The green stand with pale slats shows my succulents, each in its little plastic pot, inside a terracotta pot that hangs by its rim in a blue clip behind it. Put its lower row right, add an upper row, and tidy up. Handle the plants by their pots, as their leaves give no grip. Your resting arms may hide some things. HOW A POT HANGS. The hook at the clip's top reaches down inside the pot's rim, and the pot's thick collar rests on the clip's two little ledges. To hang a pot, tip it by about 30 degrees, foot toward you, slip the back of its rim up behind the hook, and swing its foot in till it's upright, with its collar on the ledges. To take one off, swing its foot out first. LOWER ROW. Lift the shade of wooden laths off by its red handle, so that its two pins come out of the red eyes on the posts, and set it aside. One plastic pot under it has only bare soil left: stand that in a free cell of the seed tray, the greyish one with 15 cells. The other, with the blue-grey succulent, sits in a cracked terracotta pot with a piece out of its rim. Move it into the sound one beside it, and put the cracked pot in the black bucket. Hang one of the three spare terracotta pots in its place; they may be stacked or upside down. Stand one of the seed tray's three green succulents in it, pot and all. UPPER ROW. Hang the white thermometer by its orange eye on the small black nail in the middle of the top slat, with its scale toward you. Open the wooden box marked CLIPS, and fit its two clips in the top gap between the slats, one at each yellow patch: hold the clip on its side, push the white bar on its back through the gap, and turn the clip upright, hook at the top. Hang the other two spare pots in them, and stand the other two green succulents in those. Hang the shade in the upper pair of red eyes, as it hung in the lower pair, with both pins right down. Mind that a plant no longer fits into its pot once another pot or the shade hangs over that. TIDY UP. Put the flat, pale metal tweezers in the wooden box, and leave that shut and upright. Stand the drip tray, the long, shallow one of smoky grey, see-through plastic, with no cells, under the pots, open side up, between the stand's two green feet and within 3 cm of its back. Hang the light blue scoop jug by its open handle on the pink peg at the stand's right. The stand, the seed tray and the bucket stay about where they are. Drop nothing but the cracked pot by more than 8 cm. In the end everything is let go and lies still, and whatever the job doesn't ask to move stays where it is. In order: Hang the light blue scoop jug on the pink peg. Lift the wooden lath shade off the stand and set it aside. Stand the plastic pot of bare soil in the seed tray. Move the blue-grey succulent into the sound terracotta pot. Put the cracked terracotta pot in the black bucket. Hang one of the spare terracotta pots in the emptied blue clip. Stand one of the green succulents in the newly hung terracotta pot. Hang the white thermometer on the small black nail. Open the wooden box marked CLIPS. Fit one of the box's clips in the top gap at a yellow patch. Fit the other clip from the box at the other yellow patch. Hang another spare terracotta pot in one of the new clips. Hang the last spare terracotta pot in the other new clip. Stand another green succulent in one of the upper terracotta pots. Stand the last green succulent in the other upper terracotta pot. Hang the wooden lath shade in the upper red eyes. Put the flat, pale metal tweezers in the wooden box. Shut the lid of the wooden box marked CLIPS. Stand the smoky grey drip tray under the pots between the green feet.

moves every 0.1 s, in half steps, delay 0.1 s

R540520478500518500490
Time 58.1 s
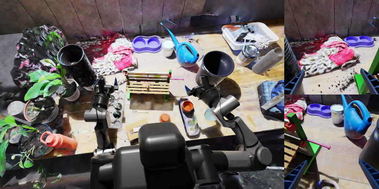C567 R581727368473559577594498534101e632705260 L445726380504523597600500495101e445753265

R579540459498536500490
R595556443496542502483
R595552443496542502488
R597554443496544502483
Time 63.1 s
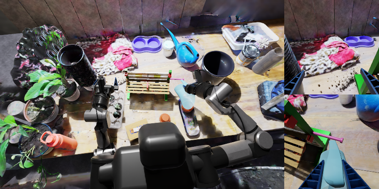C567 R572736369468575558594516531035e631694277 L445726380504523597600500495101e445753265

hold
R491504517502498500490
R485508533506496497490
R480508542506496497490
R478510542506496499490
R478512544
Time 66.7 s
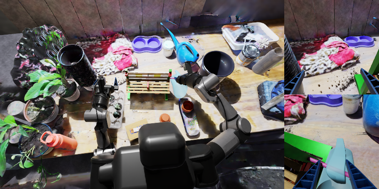C567 R563742388467573560593514535049e620706291 L445726380504523597600500495101e445753265

R507444439537478505500
R492466428547468508486
R481476427555462511486
R476490430545464514491
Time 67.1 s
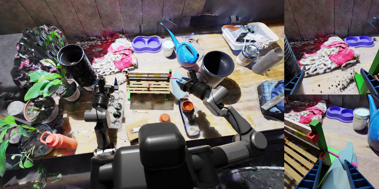C567 R560731376450551570583505556041e630703274 L445726380504523597600500495101e445753265

R490494455527480512500
R491490469523486512500
R485478469527482512500
R458460460523474532500
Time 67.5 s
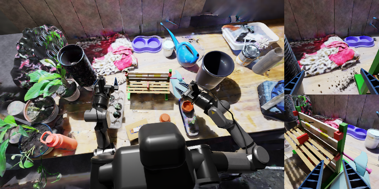C567 R556729365434531568571496571036e630711259 L445726380504523597600500495101e445753265

R432440454520466548500
R413428472499470560500
R409426490478472562500
R405428495469472559500
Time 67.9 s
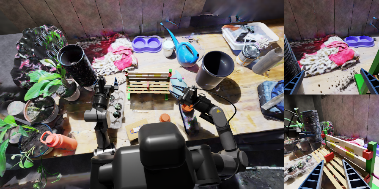C567 R541719357415501552552515584036e619731258 L445726380504523597600500495101e445753265

R403430497465474557500
R403436499461478558500
R406442501459480556500
R425472511450498543500
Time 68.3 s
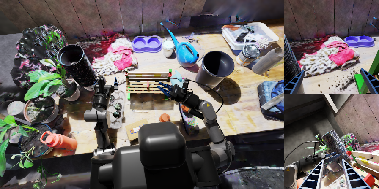C567 R522706356411476540522555581036e610737269 L445726380504523597600500495101e445753265

R442500521438514530500
R466534523439528510500
R484556524441534493500
R503572530440540477500e575278622
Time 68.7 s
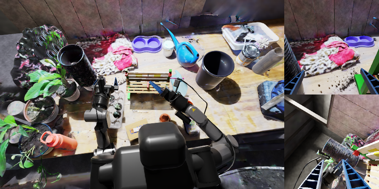C567 R512706360421477556513584553036e613733274 L445726380504523597600500495101e445753265

R517590537431546466500e523306618
R528594540435546450500e482344610
R525590534438542441500e448376609
R516574525445530427500e422386610
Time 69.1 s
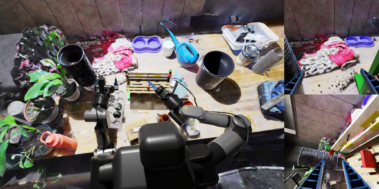C567 R512721367438518576536593507036e618702295 L445726380504523597600500495101e445753265

R507556515452520418500e395396608
R497534506464504411500e380402599
R486514501472490410500e369410584
R478490500483480419500e371426562
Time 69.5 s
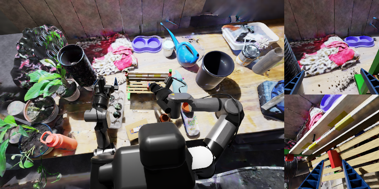C567 R514734369468565568576561478036e602686312 L445726380504523597600500495101e445753265

R476482502492476430500
R480490500492476432500
R480492498490474433500
R486490501494486460500
